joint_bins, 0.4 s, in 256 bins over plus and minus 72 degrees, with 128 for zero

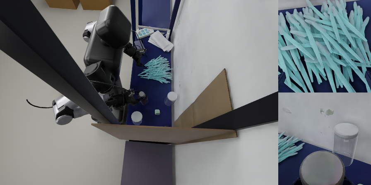R joints 54 -48 16 -145 -36 -7 -111, 231 -165 225, 86 45 -24, 46 -89 0, 39. L joints 50 18 -12 -142 10 28 93, 239 217 113, 80 -13 -58, -15 -99 0, 103. Camera 235 -549 1176, -3 39 -92, 100 8 0

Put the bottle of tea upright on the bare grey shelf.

175 121 125 132 135 81 129 0 128 128 128 128 128 128 128 255
